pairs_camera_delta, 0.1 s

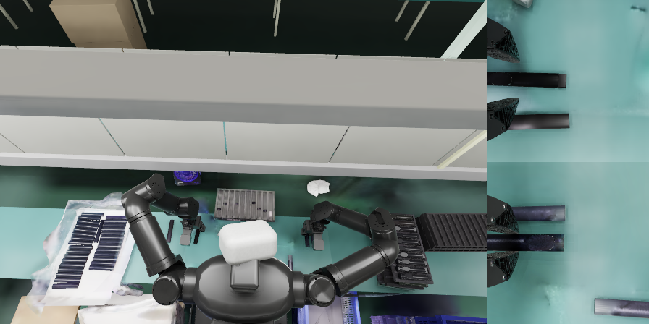R 345 394 1398, -1 52 85, -100 -3 0, 21. L -256 372 1399, -1 53 85, -99 -10 5, 45. Camera 1436, 1 -52 -85

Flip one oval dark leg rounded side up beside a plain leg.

R: position x=+0 y=+0 z=+0 grip=-13 | L: position x=+1 y=-1 z=+1 rotation rx=+0.3 ry=+0.0 rz=+0.3 grip=-1
